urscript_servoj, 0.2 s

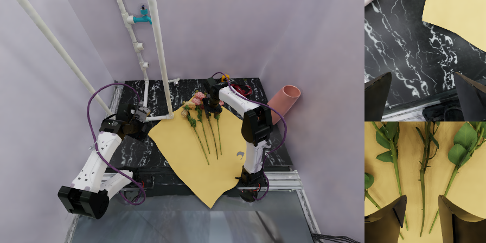R joints 24 116 98 -60 2 16, 371 -138 90, 21 4 -98, 15 -99 -1, 44. L joints -10 59 56 -58 0 18, 218 277 160, 48 -7 -87, -43 -89 -16, 86. Camera -122 25 852, 51 2 -86, 0 -100 -2
servoj([0.4208, 2.0237, 1.7158, -1.0524, 0.0389, 0.2748]) # right
rq_move(125) # right
servoj([-0.1787, 1.0254, 0.9739, -1.0102, -0.0075, 0.3118]) # left
rq_move(0) # left

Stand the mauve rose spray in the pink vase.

servoj([0.4187, 2.0791, 1.7835, -1.0834, 0.0649, 0.3492]) # right
rq_move(126) # right
